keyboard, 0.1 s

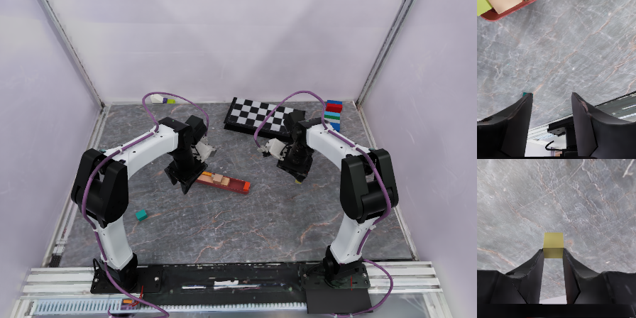R 208 827 505, -9 99 7, 38 -4 92, 23. L -185 811 456, 0 100 0, 77 0 -63, 45. Camera 906, 0 82 57, 100 0 0

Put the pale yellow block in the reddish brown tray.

R> a10 r1 s1 q1 x10 L> a9 f1 s4 q4 z5
